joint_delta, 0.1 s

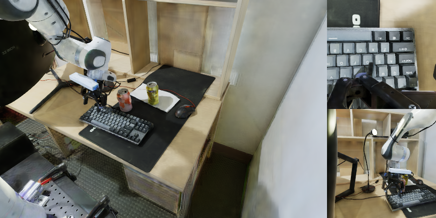R joints 15 31 8 -113 13 126 7, 464 250 50, -38 11 -92, -5 99 14, 88. Camera 83 -451 629, 64 44 -64, 56 -83 -1

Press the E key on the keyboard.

R500508500503500506497500
